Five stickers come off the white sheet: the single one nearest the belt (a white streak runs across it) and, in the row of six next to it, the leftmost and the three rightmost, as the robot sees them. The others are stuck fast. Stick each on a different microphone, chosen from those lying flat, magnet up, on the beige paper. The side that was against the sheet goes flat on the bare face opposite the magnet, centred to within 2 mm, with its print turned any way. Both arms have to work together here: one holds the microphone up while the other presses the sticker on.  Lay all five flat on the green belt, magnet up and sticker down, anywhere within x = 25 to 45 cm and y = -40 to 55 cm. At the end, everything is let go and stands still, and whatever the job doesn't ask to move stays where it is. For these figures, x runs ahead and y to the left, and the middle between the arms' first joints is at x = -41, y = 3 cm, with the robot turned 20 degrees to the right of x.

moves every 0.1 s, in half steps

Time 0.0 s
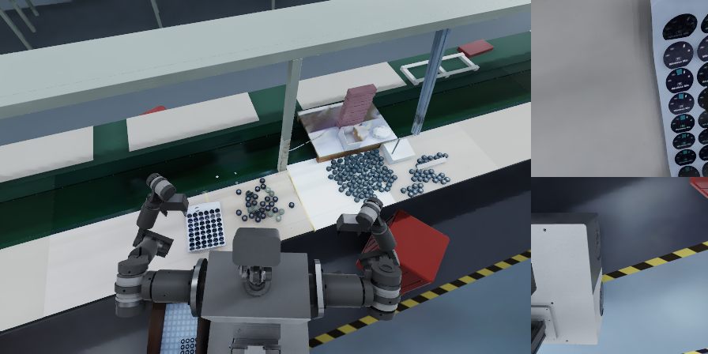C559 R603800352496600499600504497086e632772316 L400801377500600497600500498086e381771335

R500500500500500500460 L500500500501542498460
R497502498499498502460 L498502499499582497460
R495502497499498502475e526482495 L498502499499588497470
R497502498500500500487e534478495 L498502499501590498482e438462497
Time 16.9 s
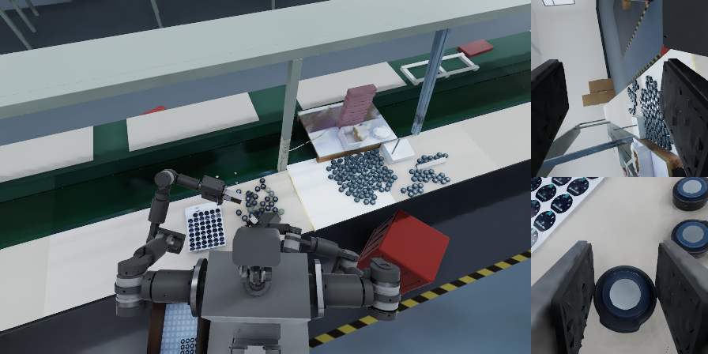C559 R483808365434568533557515581028e593780319 L482755374595521475481598512042e393772337

R519528512537482464500e487488518
R507508504513494487500e494496506
hold
hold
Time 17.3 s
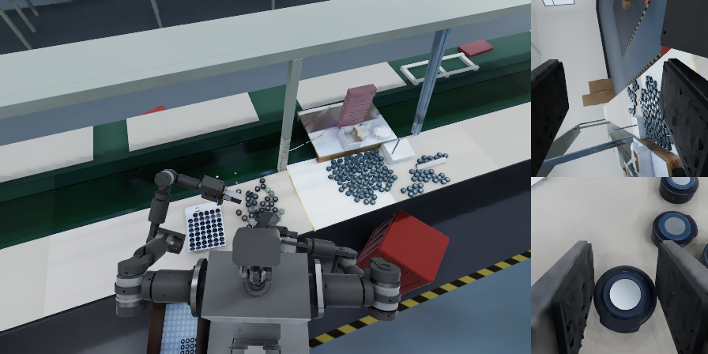C559 R484810366440571538553500585028e592779320 L482755374595521475481598512042e393772337

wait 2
R500510500 L498500499511504512500
R500522500 L498502499523510524500
R500520500e516488517 L499500502525512528500
R500516500e517484522 L499500502525510528500
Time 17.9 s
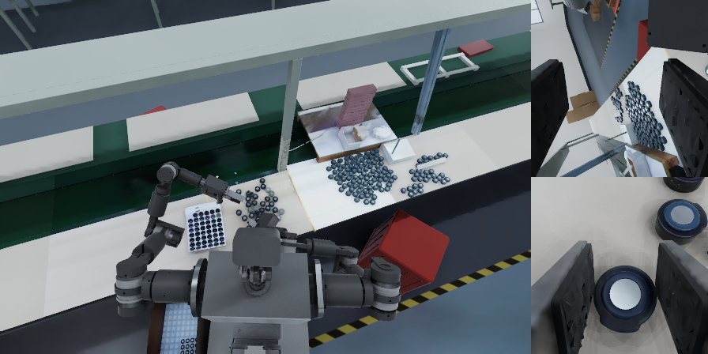C559 R484814366440571538553500585028e593778321 L482755373589537473469592526042e392765344

R501512503 L499502502525510528500
R500508500 L499502502524512526500
R502504501500500500514 L497500501525512525500
R500500500500500500509e506490513 L497500501526510526500
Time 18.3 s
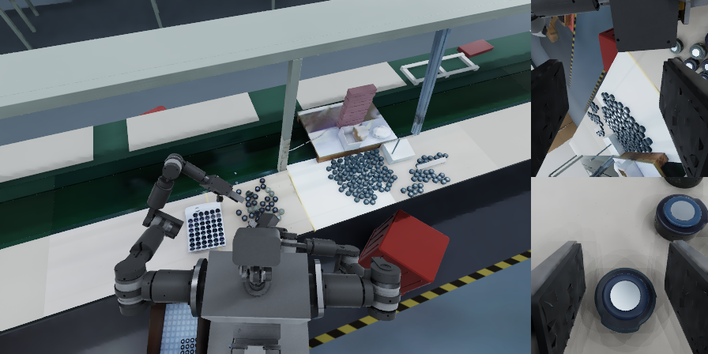C559 R484815367440571538553499585037e594777323 L481757374575562477453575547042e394753352

Re507488516 L499500502525510528500
L499500502525510528500
R500486500 L499492502525510528500
R500472500 L499484502525512528500
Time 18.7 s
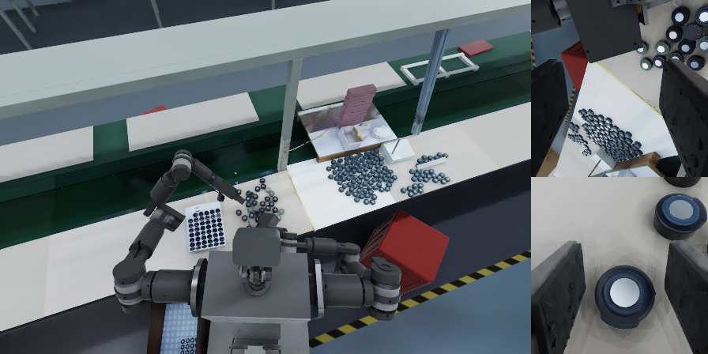C559 R485814366440571538553499585037e595776324 L480756374558580485444553564042e398742357

R515454507500506500500 L499472502526512526500
R532442513498514499500 L499464502525510525500
R521466508498510499500 L499478502514506516500e531466507
R503492502 L500494500e516498501
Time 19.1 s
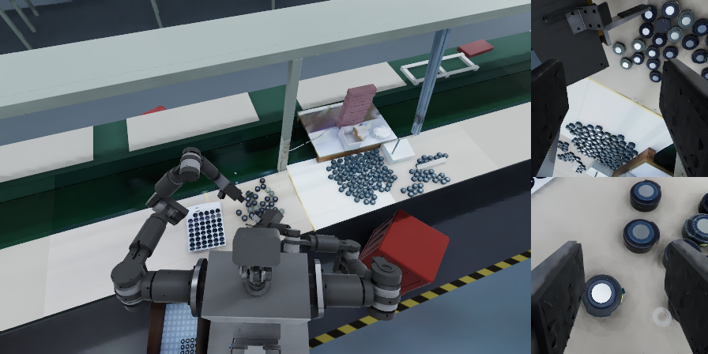C559 R489805369443571541558500581037e595774327 L480751374545589494442535573042e404731360

hold
hold
hold
hold
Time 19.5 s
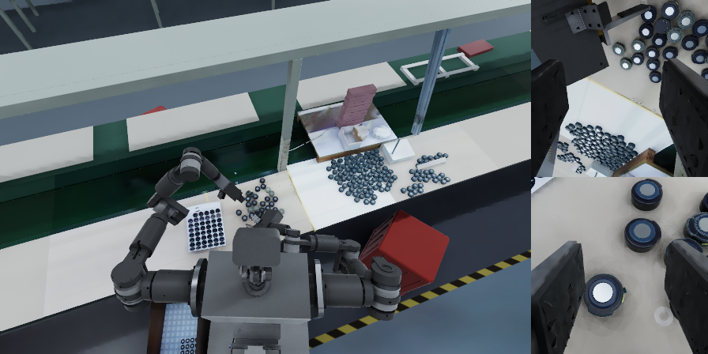C559 R488805368443571541558500581037e595774327 L480751374545589494442535573042e404731360

hold
hold
R517502511500508500500e503504495
R562504534498530496500e507516481
R613508554494554494500e509528466
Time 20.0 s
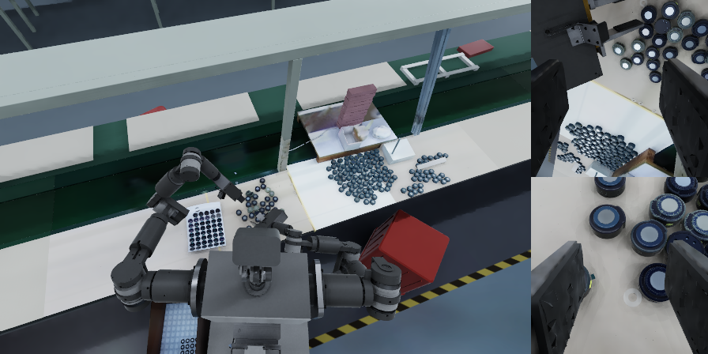C559 R494805371448572546566500575037e596775325 L480751374545589494442535573042e404731360

R646510558493566493500e513532456
R644512545493562493500e512528458
R598508524495540497500e508518472
R539504505498514499500e506508487
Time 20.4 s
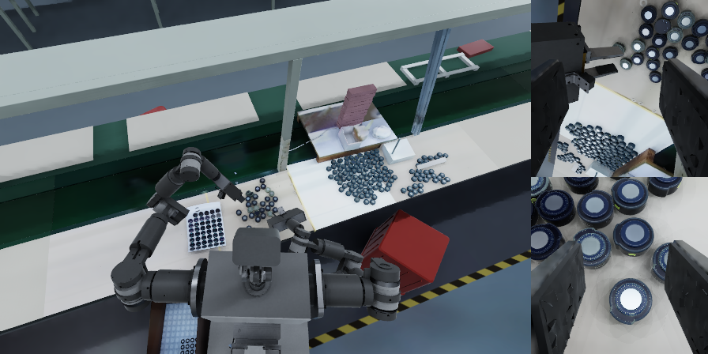C559 R522807381474576559591500541037e598781317 L480751374545589494442535573042e404731360

R507502500
hold
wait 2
L501510503e501508498
L502540508501498506500e505524496
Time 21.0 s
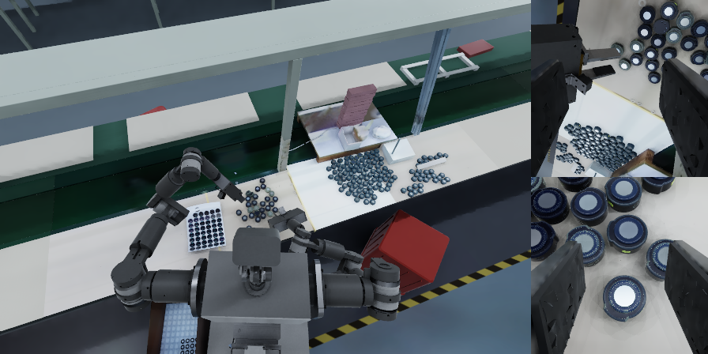C559 R523807381475576559592499540037e598781317 L480753375544590494441534573042e405733360

L501580510506498513500e511544490
L501610510508500517500e517564484
L502628504509500520500e521576478
L505636492512504519500e525584468
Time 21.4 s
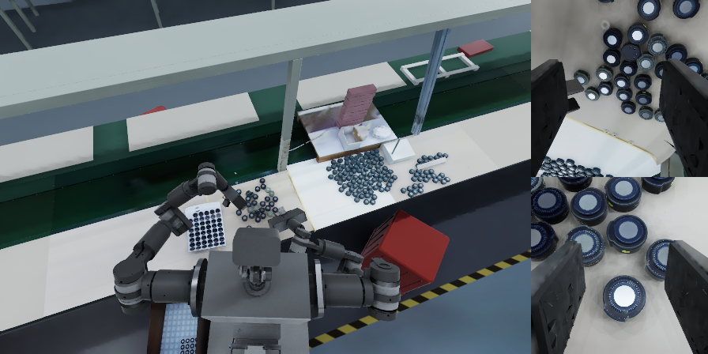C559 R523807381475576559592499540037e598781317 L480778376531595500437520575042e408747356

L510636480514508518500e525588459
L514624471514508516500e527584453
L517606461513510513500e526578448
L520588456513512510500e523568448
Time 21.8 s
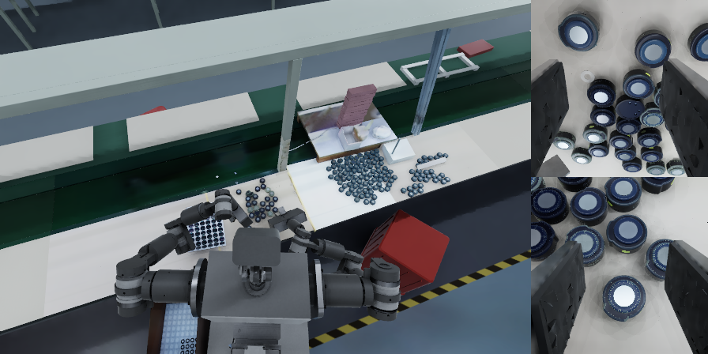C559 R523807381475576559592499540037e598781317 L482801371521597508440506580042e413763347

L520566456511510505500e518556452
L517544466508508503500e513542461
L511526479504506500500e508524476
L505510492e501508491
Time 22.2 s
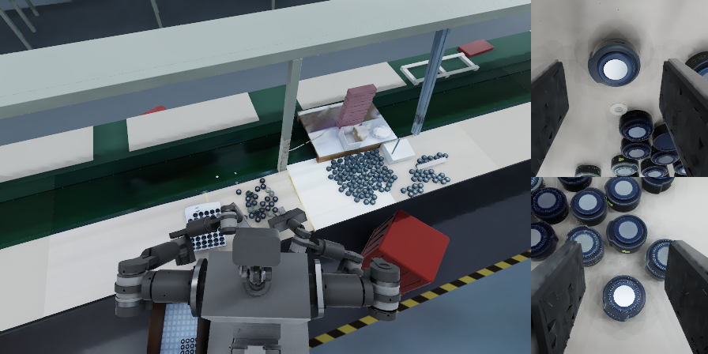C559 R523807381475576559592499540037e598781317 L486811364520597513446500584042e416772339

hold
hold
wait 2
L502510504
L503522507
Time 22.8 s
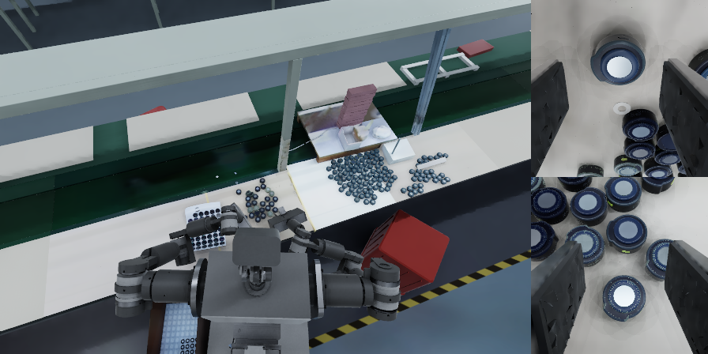C559 R523807381475576559592499540037e598781317 L487812364521597513446500584042e416772339

L503526507
L502518504
L503514502
L503518502
